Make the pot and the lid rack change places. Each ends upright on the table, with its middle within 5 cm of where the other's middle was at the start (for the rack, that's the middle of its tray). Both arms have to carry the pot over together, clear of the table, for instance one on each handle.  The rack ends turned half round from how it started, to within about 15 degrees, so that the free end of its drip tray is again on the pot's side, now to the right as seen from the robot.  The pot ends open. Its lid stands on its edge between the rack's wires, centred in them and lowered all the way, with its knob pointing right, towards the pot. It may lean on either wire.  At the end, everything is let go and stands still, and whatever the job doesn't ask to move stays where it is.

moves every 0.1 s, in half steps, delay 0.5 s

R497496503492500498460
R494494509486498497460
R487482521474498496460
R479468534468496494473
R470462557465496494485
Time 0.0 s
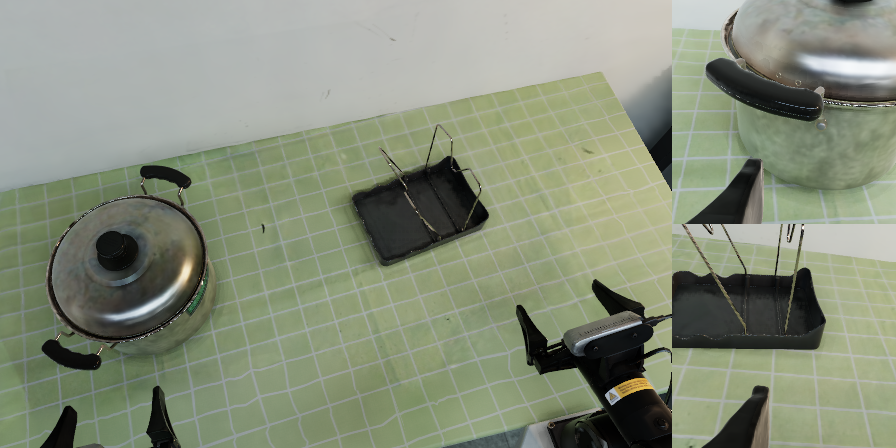C563 R574672310476535591595489529101 L432667275482531594598495520100

R462462571463494493495
R469472560474496496500
R469480562478498499500
R467492568474498498500
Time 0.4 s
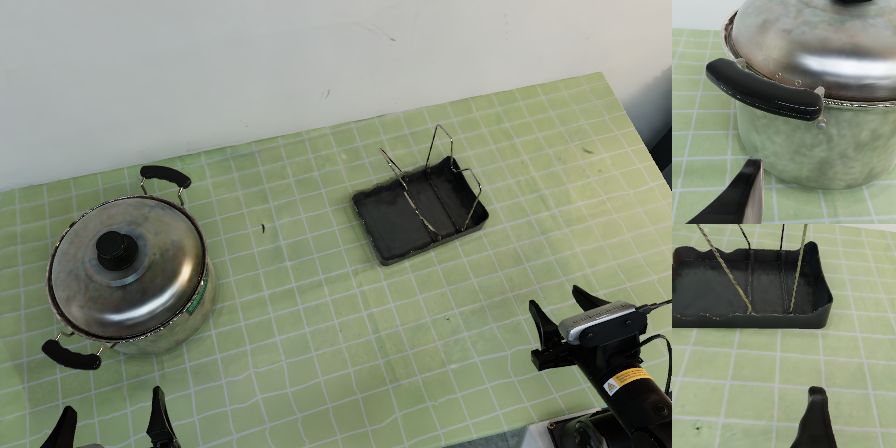C563 R573673311476547585595491531050 L432667275482531594598495520100

R463494577471496499500
R461504575471496499500
R466512564476496498500
R475516554480498497500
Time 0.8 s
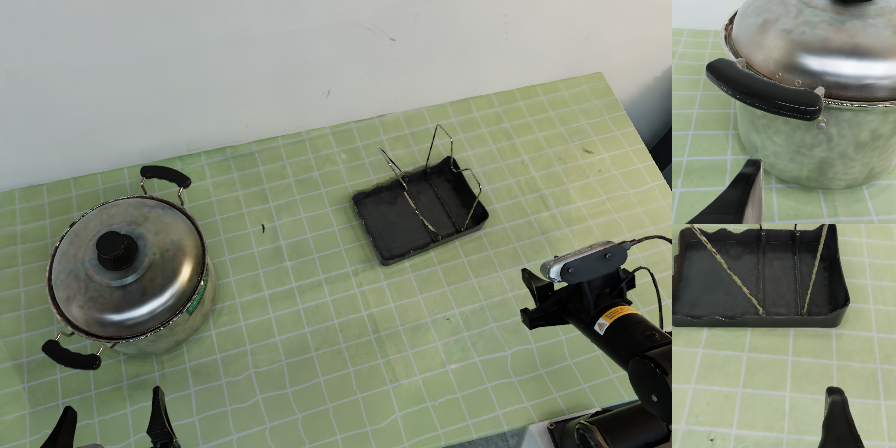C563 R569669319477562574593493535041 L432667275482531593598495520100

R480516542482498498500
R483510535486498499500
R485510527490498500500
R489508522492498498500
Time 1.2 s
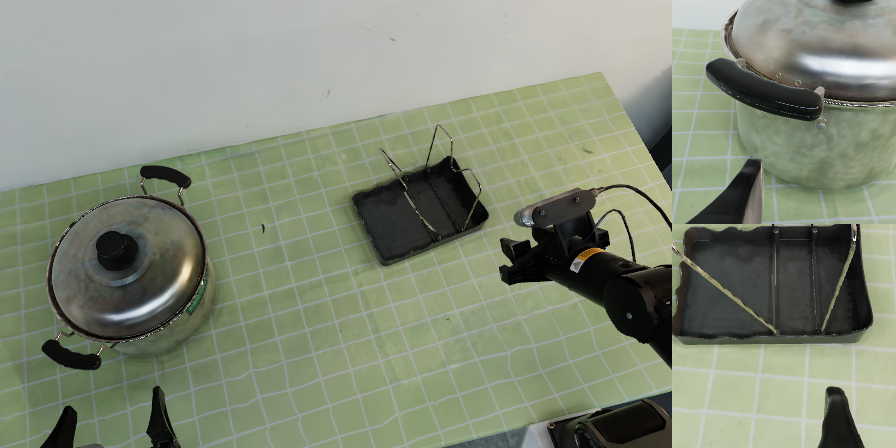C563 R563669331476575562593499537041 L432667275482531593598495520100

R491508520492498498500
R491506519494498499500
R491508519494498499500
R489508518494498499500
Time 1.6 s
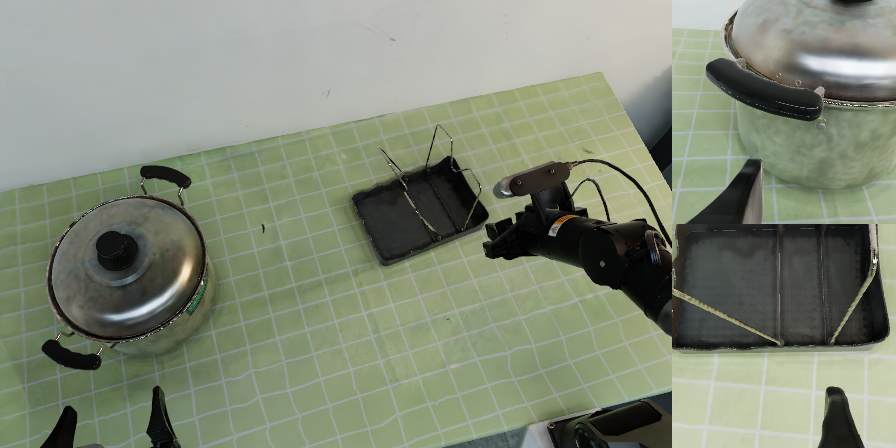C563 R560673338477581554593502537041 L432667275482531593598495520100

R492506517
R493502511
R494498507
R495496505
